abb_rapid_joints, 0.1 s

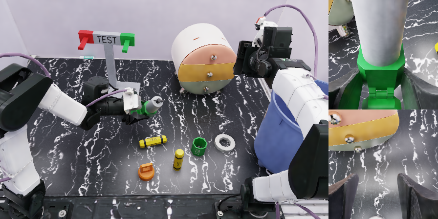R joints -2 69 61 -19 -2 3, 381 -314 252, 90 -2 -44, -4 -100 -4, 49. L joints -29 102 39 44 48 42, 324 5 97, 21 -96 -19, -87 -10 -47, 46. Camera -254 -10 708, 69 -6 -72, -2 -100 6
T_ROB_R: MoveAbsJ [-2.1,69.4,61.4,-19.2,-1.5,2.6], vmax, fine, tool0;
T_ROB_R: g_MoveTo 49.5;
T_ROB_L: MoveAbsJ [-28.8,102.4,39.4,44.5,47.6,42.2], vmax, fine, tool0;
T_ROB_L: g_MoveTo 46.0;

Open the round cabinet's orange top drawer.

T_ROB_R: MoveAbsJ [5.1,71.6,47.8,12.1,-0.1,1.9], vmax, fine, tool0;
T_ROB_R: g_MoveTo 49.6;
T_ROB_L: g_MoveTo 35.3;
